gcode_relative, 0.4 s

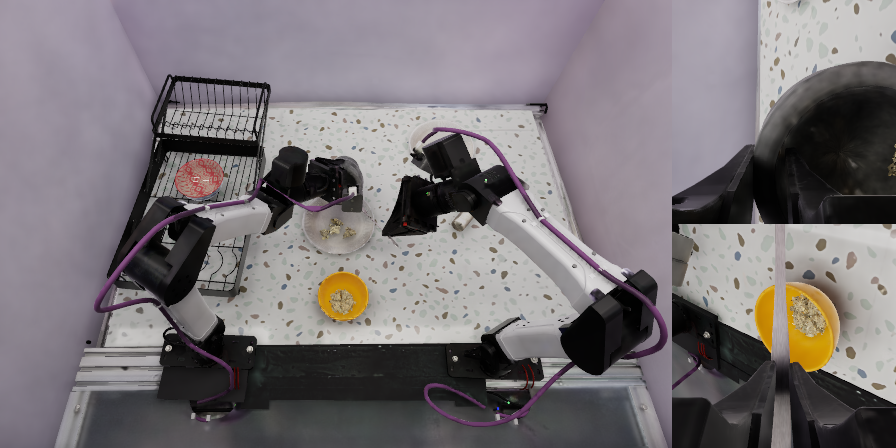R 212 -64 199, 22 59 -78, 6 -81 -59, 10. L 392 33 157, 57 -76 -32, -52 -4 -85, 17. Camera -195 32 942, 49 1 -87, 4 -100 1

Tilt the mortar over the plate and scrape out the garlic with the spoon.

T1 G91 G1 X0.4 Y-0.1 Z0.3 A0.0 B0.0 C0.0 S0.0
T2 G91 G1 X0.3 Y0.1 Z0.3 A-0.1 B-0.1 C-0.1 S0.0
